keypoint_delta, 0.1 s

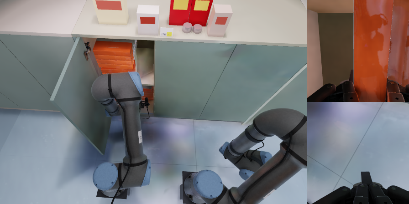R 479 1221 333, -42 83 35, 86 24 46, 0. L -114 1140 839, 7 0 100, 1 100 0, 37. Camera 1454, 0 86 52, 100 0 0

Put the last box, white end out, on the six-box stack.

R500500500504501502496499498 L500504501500521500500481500
